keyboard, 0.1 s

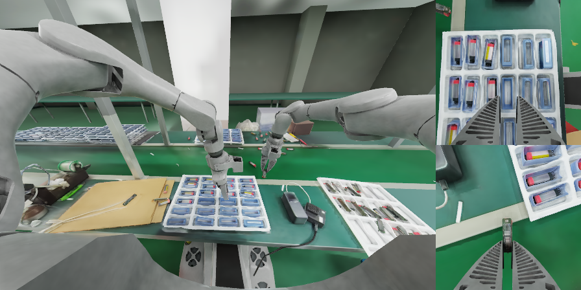R 286 528 585, -7 100 4, -93 -8 36, 16. L 30 500 387, 17 99 -1, -5 0 -100, 33. Base. Camera 577, -1 50 86, 100 2 0

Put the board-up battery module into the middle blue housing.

R> a11 r4 s7 k2 e2 j3 x16 L> a3 r4 s2 k1 l4
